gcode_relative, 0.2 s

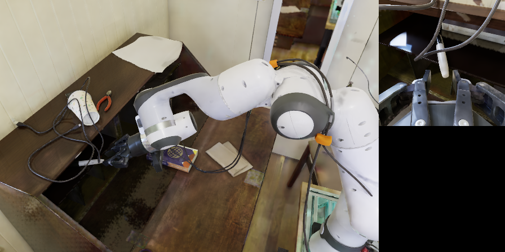R 791 17 166, 81 32 -49, 37 -93 0, 38. Camera 294 555 945, 25 -69 -68, -94 -33 0

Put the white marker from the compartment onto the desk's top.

G91 G1 X8.5 Y3.2 Z-2.6 A0.1 B-0.1 C0.0 S38.5
